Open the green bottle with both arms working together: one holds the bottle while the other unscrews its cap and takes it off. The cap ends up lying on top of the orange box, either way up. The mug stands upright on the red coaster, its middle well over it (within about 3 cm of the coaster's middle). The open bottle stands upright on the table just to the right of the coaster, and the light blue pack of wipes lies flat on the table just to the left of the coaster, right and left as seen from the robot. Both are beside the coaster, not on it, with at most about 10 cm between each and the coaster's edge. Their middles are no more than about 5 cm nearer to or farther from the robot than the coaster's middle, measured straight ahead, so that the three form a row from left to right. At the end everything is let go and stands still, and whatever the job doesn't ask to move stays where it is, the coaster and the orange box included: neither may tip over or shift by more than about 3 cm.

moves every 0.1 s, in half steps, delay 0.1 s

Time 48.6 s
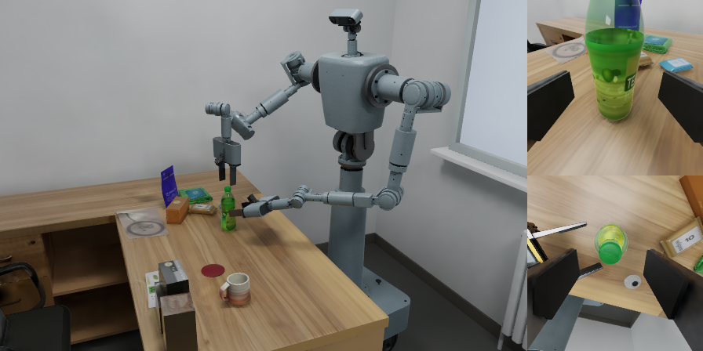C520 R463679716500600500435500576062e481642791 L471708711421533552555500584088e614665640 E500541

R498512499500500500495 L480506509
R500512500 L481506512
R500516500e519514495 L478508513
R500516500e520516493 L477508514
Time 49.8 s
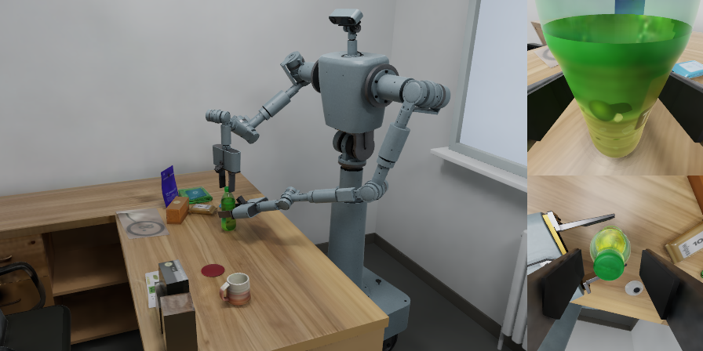C520 R462687716500600500435500576058e486646791 L460713718421533552555500584088e599660645 E500541

R502502501501500498494 L500500500500500500494
R500500500500500500487 L501500498500500500487
R500500500500500500487 L500500500500500500487
R500500500500500500490 L500500500500500500487
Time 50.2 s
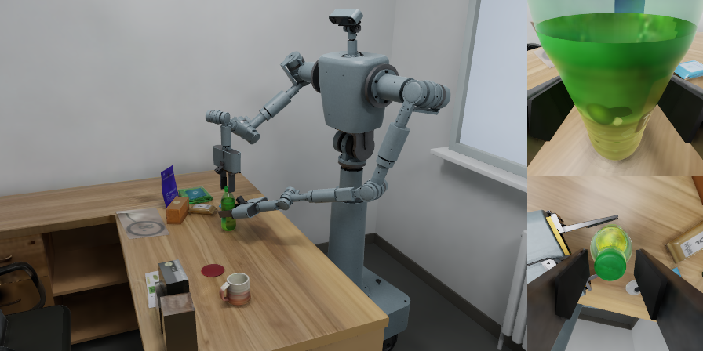C520 R463687716500600501435500576042e487647790 L459713719421533552555500584073e599660645 E500541

R500500500500500500494 L500500500500500500487
L500500500500500500487
L500500500500500500487
L500500500500500500487
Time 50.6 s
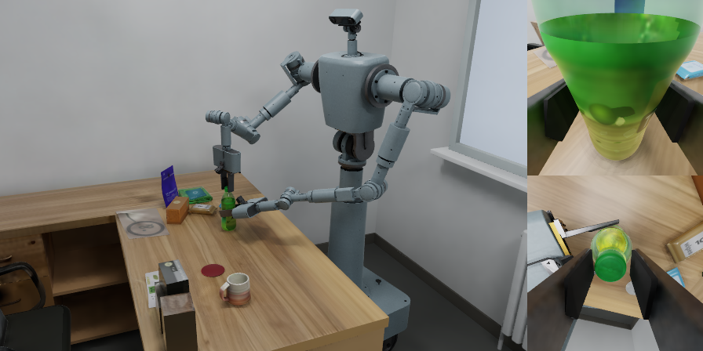C520 R463687716500600501435500576037e487647790 L459713719421533552555500584062e599660645 E500541

L500500500500500500494
L500500500500500500494
R500500500500500500494 L500500500500500500494
R501500498500500500494 L500500500500500500504
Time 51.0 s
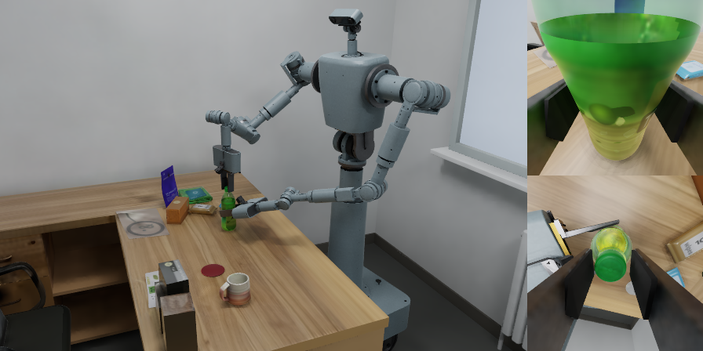C520 R463687716500600500435500576033e487647790 L459713719421533552555500584061e599660645 E500541

R500502500500500500487
R500500500500500500487
R500500500500500500487
R500500500500500500494
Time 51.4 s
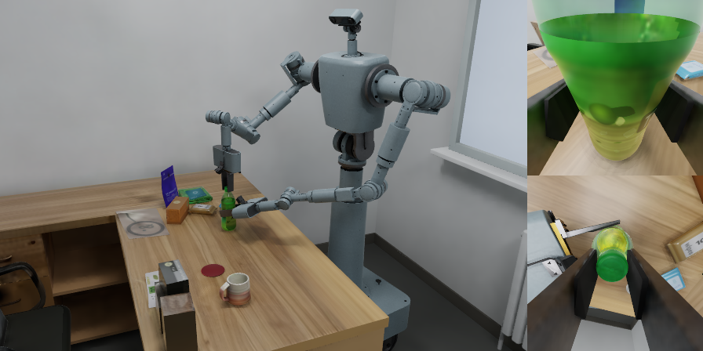C520 R463687716500600500435500576028e487647790 L459713719421533552555500584061e599660645 E500541

R500500500500500500494
R500500500500472500494
R500500500500444500504
R498498499500416500500
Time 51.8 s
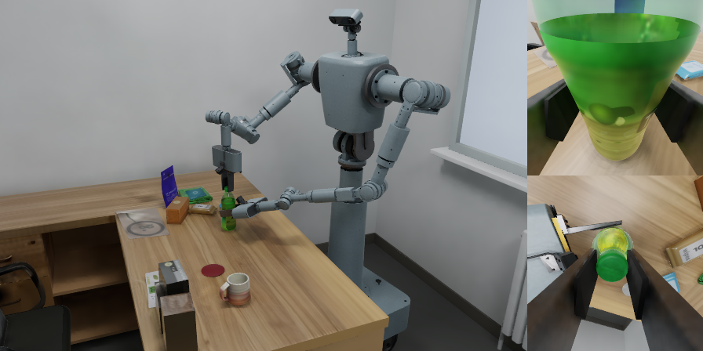C520 R463687716500600500421500561028e485645791 L459713719421533552555500584061e599660645 E500541

R497496501500398500500
R497496501499394502500
R497498501499394502500e477484512
R496498502502396501500e482486508
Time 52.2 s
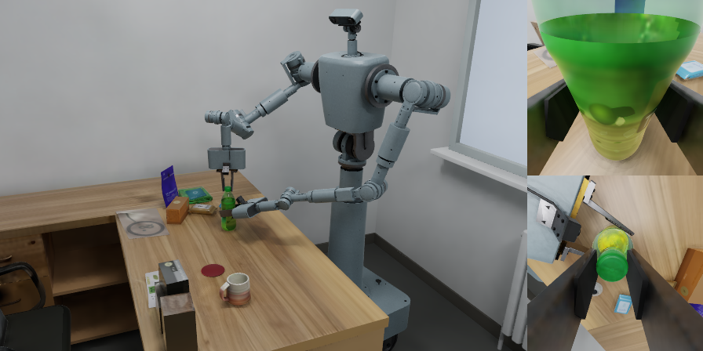C520 R463687716500600500401500484028e478641795 L459713718421533552555500584061e599660645 E500541

R499498502500396500500
R497496501500394500500
R496498502502394501500
R499498502502398501500e491490504
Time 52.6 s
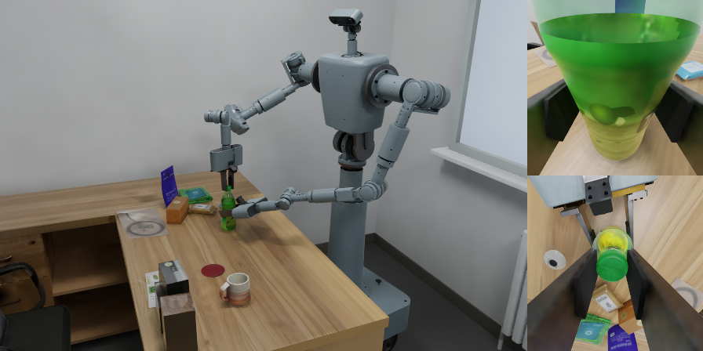C520 R463686715501600500444500417028e473637797 L459713718421533552554499584061e599660645 E500541

R499498502500400500500e496498502
R500496500498446499500
R497490501500490500500
R500484500e515512486
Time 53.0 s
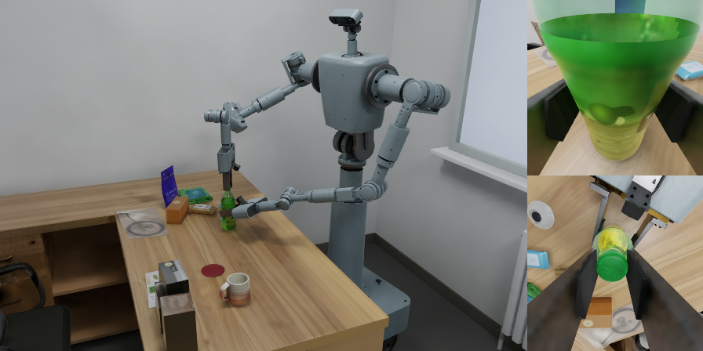C520 R463685716501600500484500401028e472636797 L459713718421533552555500584062e599660645 E500541

R500478500e519516483
R502464497 L500484500
R501450498 L500466500e527514532
R473436510 L487448471e518508513
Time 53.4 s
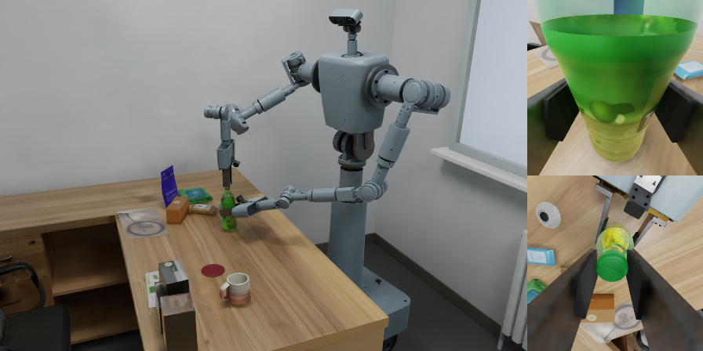C520 R462679717500600501484501401028e473635795 L459710718422534552556502583062e599660644 E500541

R446424521e486478492 L473438447
R460452516e498492492 L480460460
R492488502 L494488487
hold
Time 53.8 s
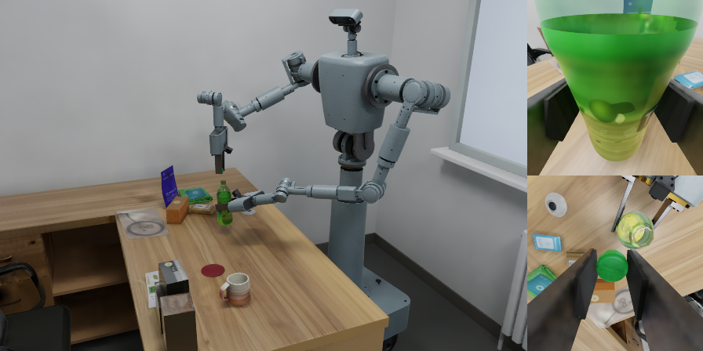C520 R455668719500600500484500401028e471632793 L456702711421533552555501584062e601661644 E500541

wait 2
R486500496497508501500e501502498
R450502486492532502500e505502496
R405510483487560502500e508504491
R367522493486582501500e510506487
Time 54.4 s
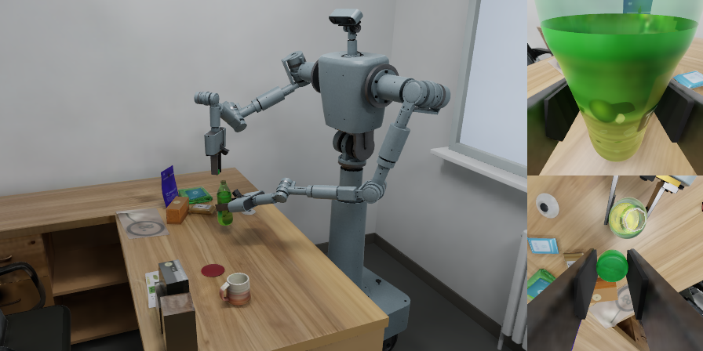C520 R440670717497600494454493412028e472633792 L456703711421533552555501584062e601661644 E500541

R346542516488596497500e514506485
R345566545491604495500e515506483
R363590570498604492500e514506485
R394610588502596489500e513504487
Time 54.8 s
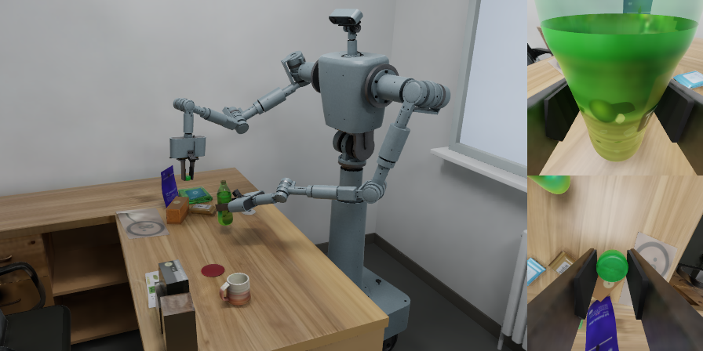C520 R412682725494599492408491461029e474634789 L456703711421533552555501584062e601661644 E500541

R430620591505584487500e513506489
R464614583508568486500e511504490
R488590563508548491500e507504492
R499556537506526494500e505504496
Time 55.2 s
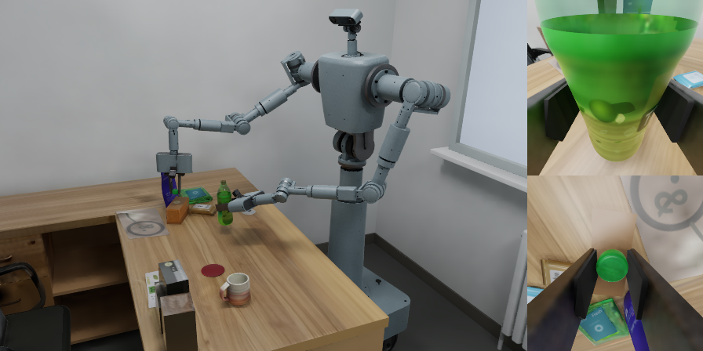C520 R401704743498600499401498512029e476635787 L456703711421533552555501584062e601661644 E500541

R502522513502508497500e501500498
R502504501
hold
hold
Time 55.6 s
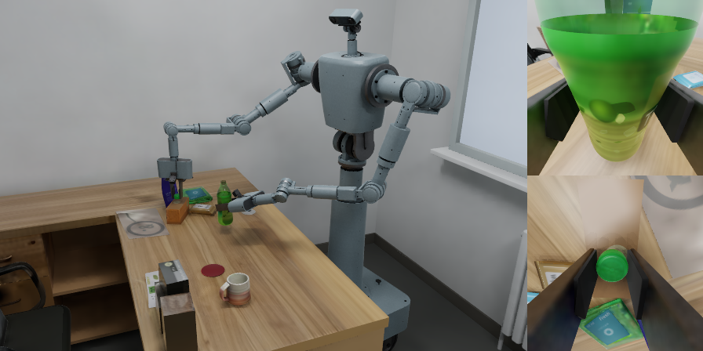C520 R402708745500600501401500515029e477635787 L455703710421533551554500584062e599660641 E500541

hold
L471510439500490500500e490494485
L419524300498464499500e475482460
L394524197498446499500e465472445
L424512243499456502500e471476455
L471502385500482500500e486488480
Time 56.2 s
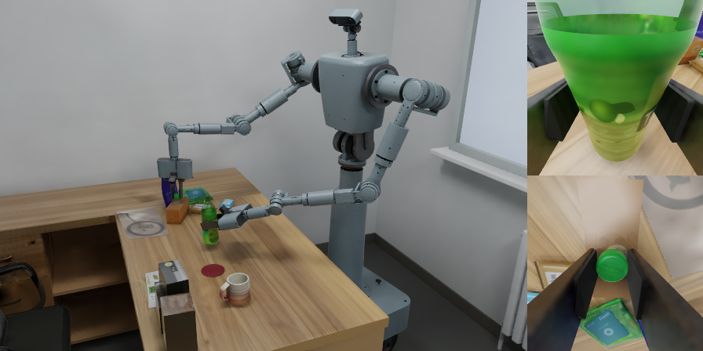C520 R402708745500600501401500515029e477635787 L440707663409533526528500596062e596657637 E500541

L493498480
hold
hold
hold
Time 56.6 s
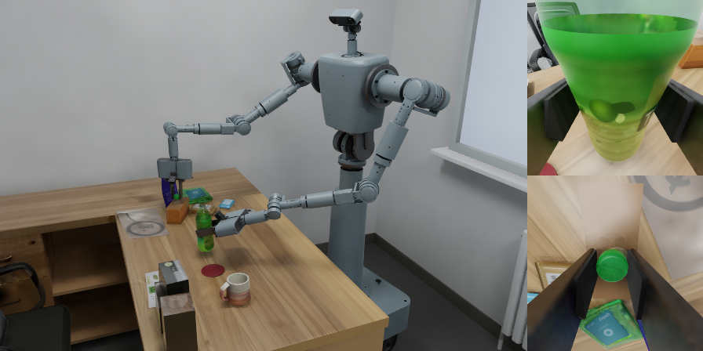C520 R401708744500600500401500515029e477635787 L439707661409534525527500596062e594656634 E500541

R500510500 L500512500
R500522500 L500524500
R500524500 L500526500
R500520500 L500522500
R502516501 L500520500
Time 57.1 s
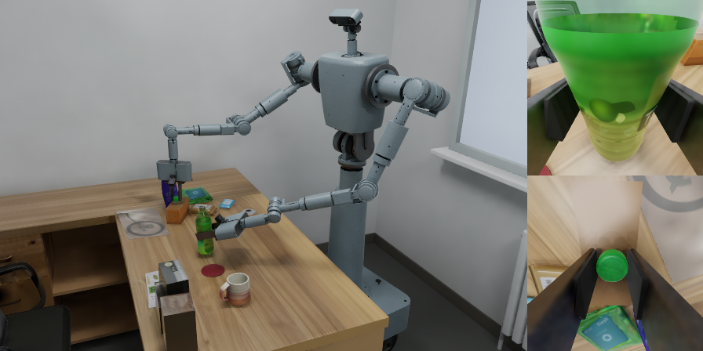C520 R401712744500600500401500515029e477635787 L439712661409534525527500596062e593654632 E500541

R502512501 L500514500
R500508500 L500508500
R501504498500500500517 L500504500500500500527
R500500500500500500517 L500502500500500500527
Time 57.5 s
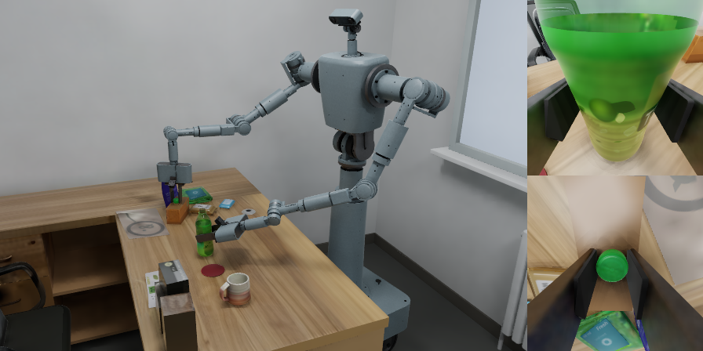C520 R401713744500600500401500515041e477635787 L439713661409533525527500596081e591653631 E500541

R500500500500500500507 L500500500500500500514
hold
hold
hold
R502482501500500500513 L515490495
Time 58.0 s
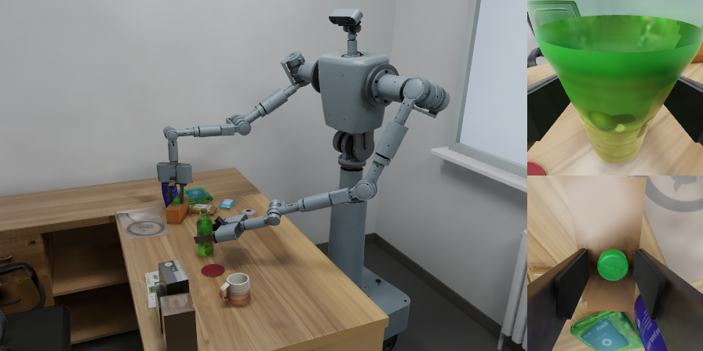C520 R401713744500600500401500515050e478637787 L439712661409533526527500596088e595655632 E500541

R502464501500500500513 L528480491
R531448511486504503519 L558462486
R562438521470506508515 L581450478
R578450533465508507505 L569434478
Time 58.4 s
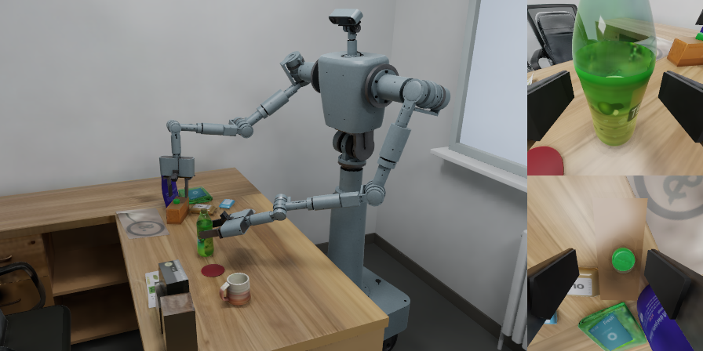C520 R408702743498599489401499516073e484643792 L449704658409533525527500596088e604661635 E500541

R577452535467508508500e592576556 L550426486
R545476523484504504500e555540524 L523454493
R515498507 L507488497
hold
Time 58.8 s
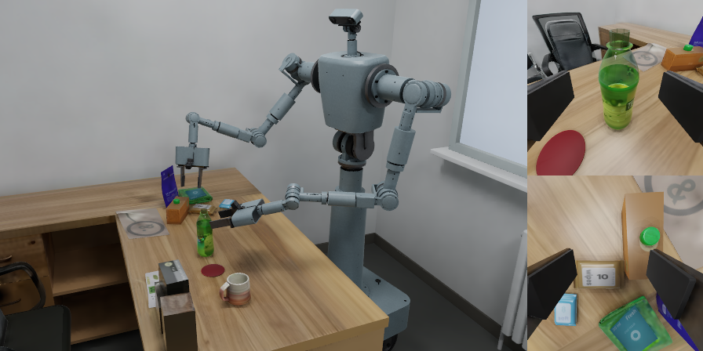C520 R417697750494597475402499522073e496655801 L455694656409532525527501596088e615665638 E500541

hold
hold
hold
L505500484500496500500e506502506
L516502438500488496500e519506516
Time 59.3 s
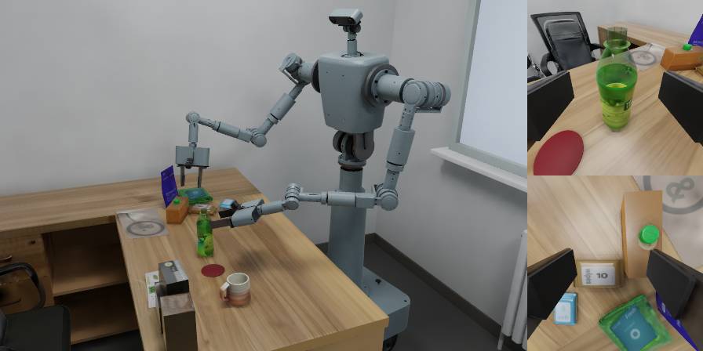C520 R417696750494597475402499522073e496654801 L456695653409534523525500597088e617666640 E500541

L539510379502476489500e532512528
L568520331501464482500e545514538
L602536302500458477500e552514545
L631544292500454477500e553510548
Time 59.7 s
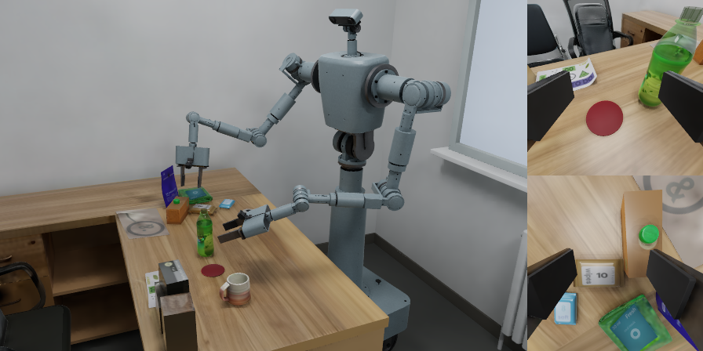C520 R417696750494597475402499522073e496654801 L469699622410544503503498600088e623668645 E500541

L647546308501454475500e551508547
L638540350500462477500e540504538
L593526411499476486500e525502524
L537510469500490496500e512500512
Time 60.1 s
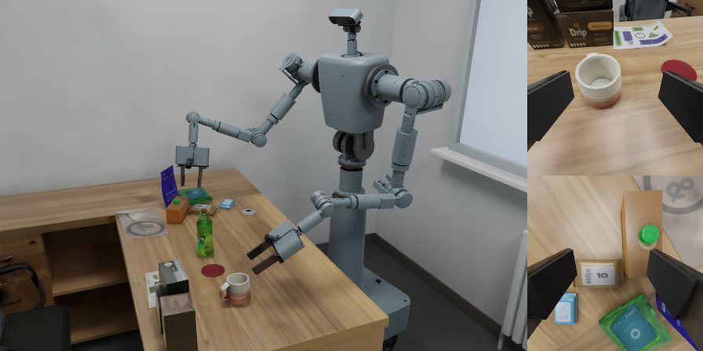C520 R417696750494597475402499522073e496654801 L496707590421557479475501597088e631669652 E500541

L508502495
hold
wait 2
L489504496
L479510492
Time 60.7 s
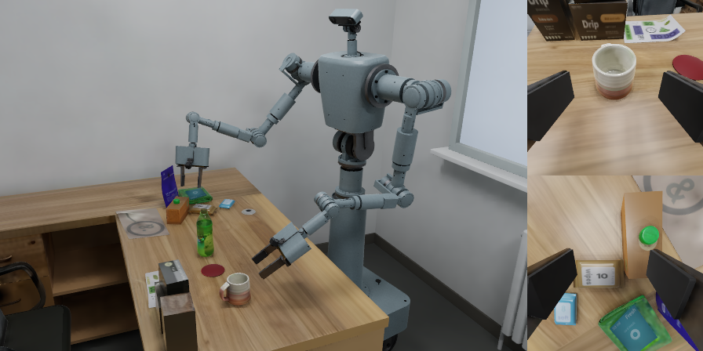C520 R417696749494597475402499521073e496654801 L496708589421558479474500597088e632669653 E500541

L475510492
L476508493e494498466
L478510494e497498463
L479512492
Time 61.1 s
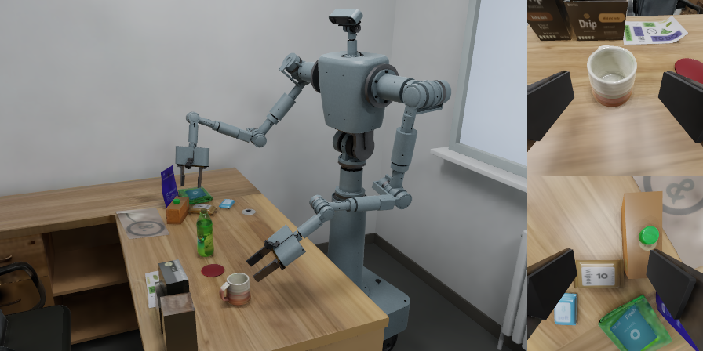C520 R417696749494597475402499521073e496654801 L491710588421558479474499597088e629669649 E500541

L476512490
L479510492
L481512493
L478514494e489496475
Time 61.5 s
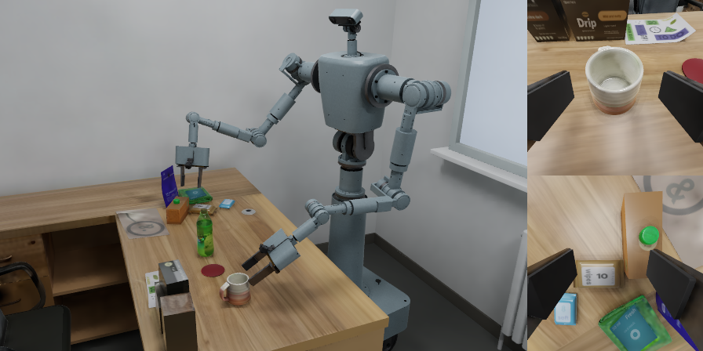C520 R417696749494597475402499521073e496654801 L487713586421558479474500597088e626668645 E500541

L476514493e489496472
L481512493
L480512495
L480516495
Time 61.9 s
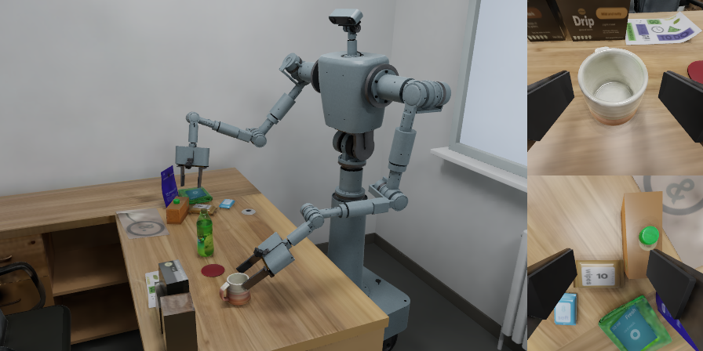C520 R417696749494597475402499521073e496654801 L482716585421558479474500597088e622667642 E500541

L478516494
L480512495
L488506497e495496481
L492504498e502498480
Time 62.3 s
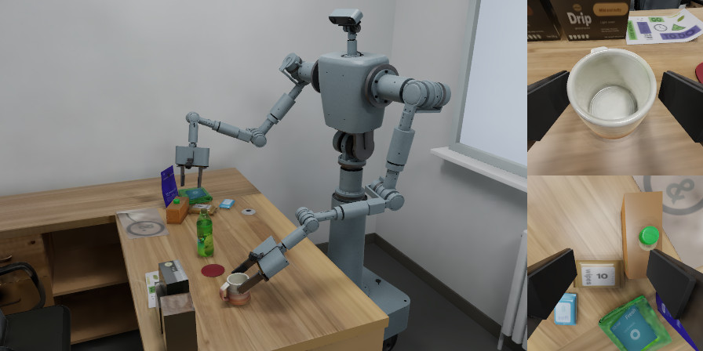C520 R417696749494597475402499521073e496654801 L478718585421558479474499597088e620666640 E500541

L497502498498502499494
L501500498500500500494
L501500498500500500487
L500502500500500500487
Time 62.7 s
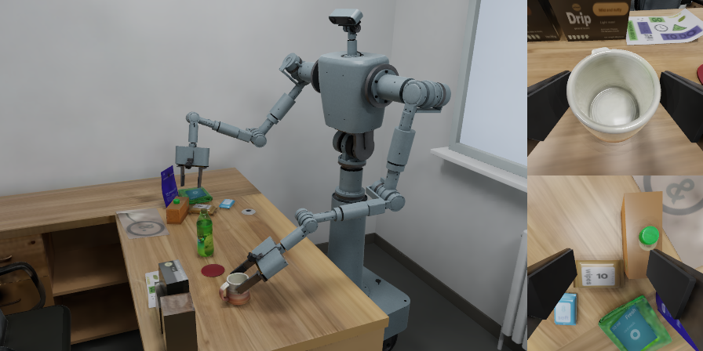C520 R417696749494597475402499521073e496654801 L478719584421558479474500597077e620666638 E500541

L500500500500500500487
L500500500500500500494
L500500500500500500494
L500482500500500500494
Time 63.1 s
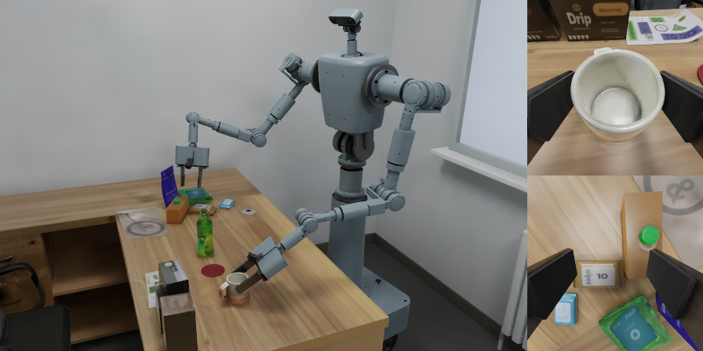C520 R417696749494597475402499521073e496654801 L478718584421558479475500597077e619666638 E500541

L500464500500500500504
L487448471
L475438445
L482458459
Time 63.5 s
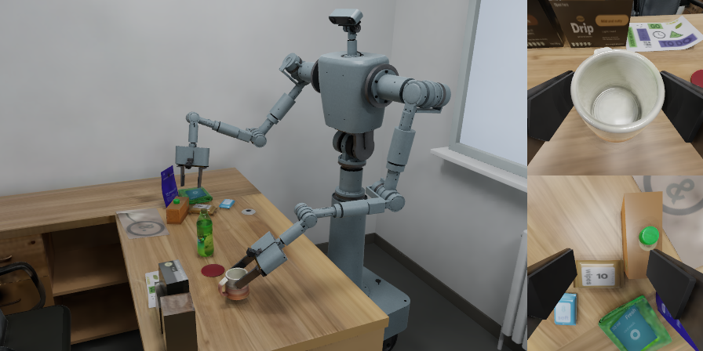C520 R417696749494597475402499521073e496654801 L476709578421558479475500597077e618665635 E500541

L494484487
hold
hold
hold
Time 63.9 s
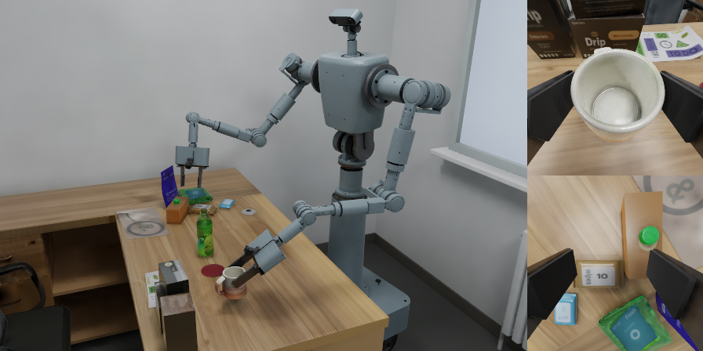C520 R417696749494597475402499521073e496654801 L476708577422558479474500597077e616664632 E500541

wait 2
L483506529500508500500e492498502
L441518607503526499500e469494509
L405524690503542499500e445488518
L396518729500552500500e435482522
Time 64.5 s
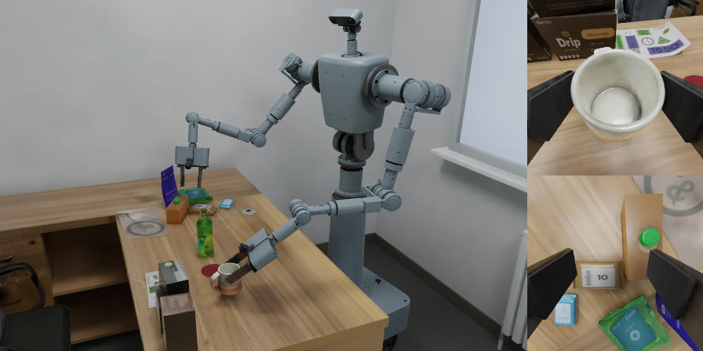C520 R417696748494597475402499521073e496654800 L463712604419559497496499600077e610662634 E500541

L415510713499548502500e438482521
L447502641499530502500e458486515
L479500558500512500500e482494506
L495500511
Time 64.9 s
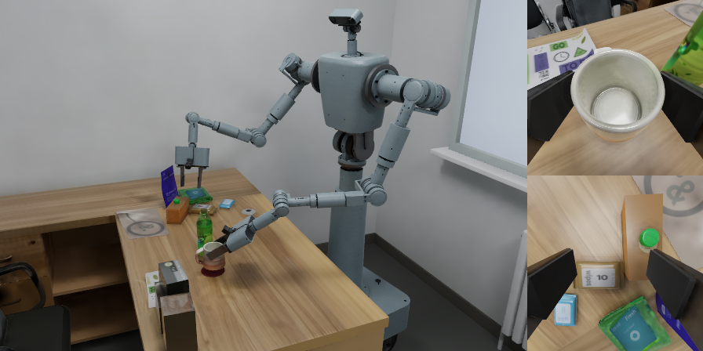C520 R417696749494597475402499521073e496654800 L453713630420558513516499599077e603660637 E500541

hold
hold
hold
R508508502497500501500e510506506
R524528510491498499500e532522521
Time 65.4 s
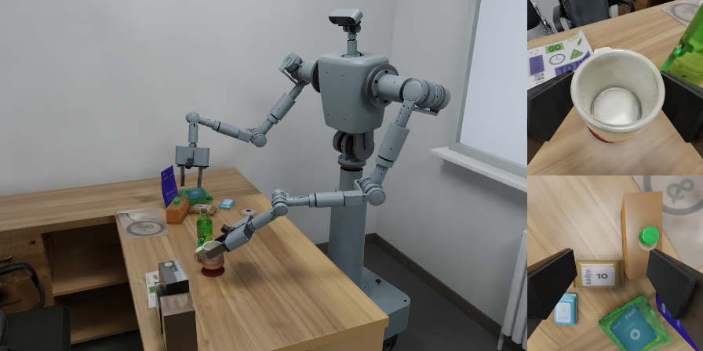C520 R418698749494596473402499520073e500657803 L453713630420558513516499599077e602660637 E500541

R551552524486498496500e561536539
R571568541481500496500e590546556
R587574557479502496500e614548571
R594570576479504499500e630542583
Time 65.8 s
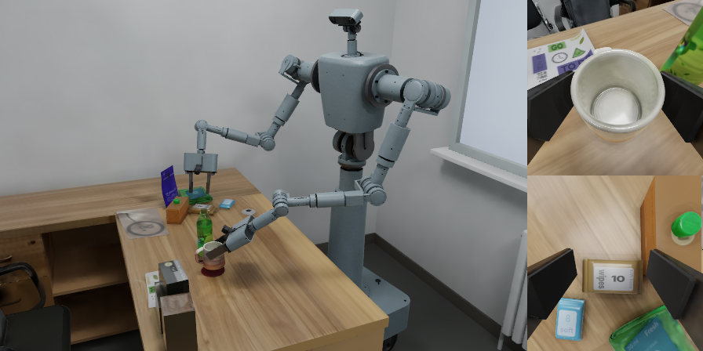C520 R431709754496592461402503519073e514663811 L454713629420558513515500599077e603660637 E500541

R598560590482506503500e640530590
R594546599485508505500e640516590
R586530601490508505500e628502582
R573516591492508505500e609492571
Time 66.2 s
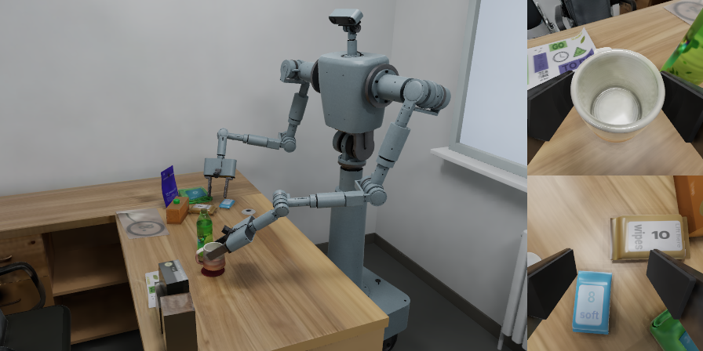C520 R449718773490586450403502523073e539667827 L454713629420558513515500599077e603660636 E500541

R554508573495506504500e582488554
R533504546e550490533
R514502520e521496512
R502500504
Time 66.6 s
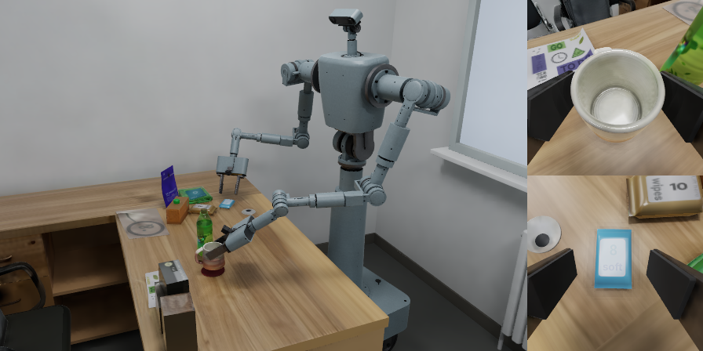C520 R458719784487585449404501526073e553666836 L453713630420558513516500599077e602660636 E500541

hold
hold
hold
R499512497 L500506500500500500505
R496522491499502502500 L500512500
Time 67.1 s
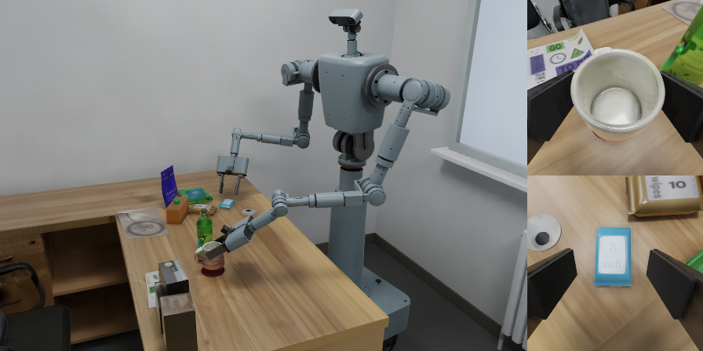C520 R456720784486585449404500527073e553666836 L453714630420558513516500599078e602660636 E500541

R498516492 L500510500
R501518491 L500510500e502498480
R496522491 L500512500e503498476
R498516492 L501510498
